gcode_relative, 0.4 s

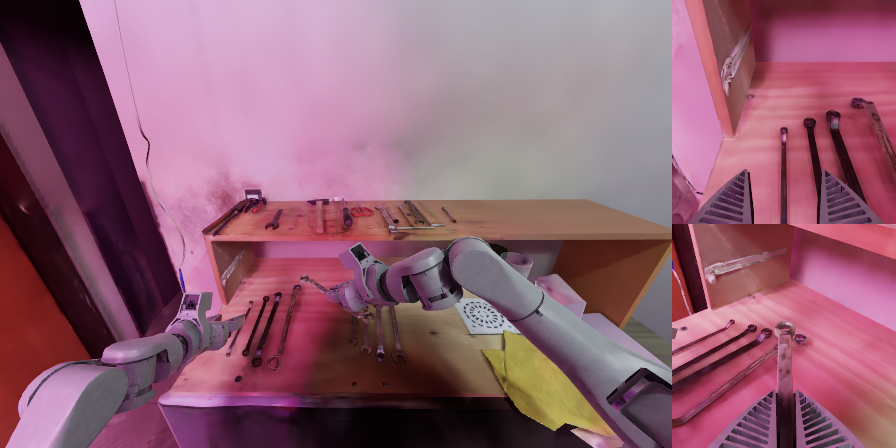R 581 42 165, 61 51 -61, 68 -72 8, 13. L 569 328 84, 84 0 -54, -1 -100 0, 59. Base. Camera 48 18 611, 91 1 -41, 1 -100 -1

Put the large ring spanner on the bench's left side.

T1 G91 G1 X-5.2 Y24.6 Z-9.4 A-1.6 B-2.4 C-0.9 S0.0
T2 G91 G1 X0.0 Y0.0 Z0.0 A0.0 B0.0 C0.0 S59.5
